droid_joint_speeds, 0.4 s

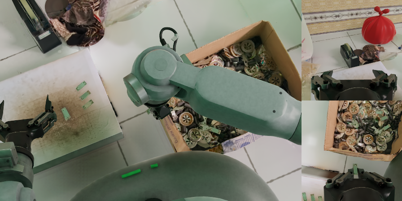R joints -36 65 -27 98 127 34 87, 328 -57 164, -1 4 -100, -94 -34 0, 10. L joints 90 -78 -30 -114 -9 31 3, 411 209 238, 78 -13 -61, -15 -99 1, 97. Camera 130 3 1272, 19 -6 -98, -27 -96 0

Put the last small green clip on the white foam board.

[0.34, 0.62, -0.26, -0.62, 0.04, 0.01, -0.06, 1.00, 0.00, 0.00, 0.00, 0.00, 0.00, 0.00, 0.00, 0.00]
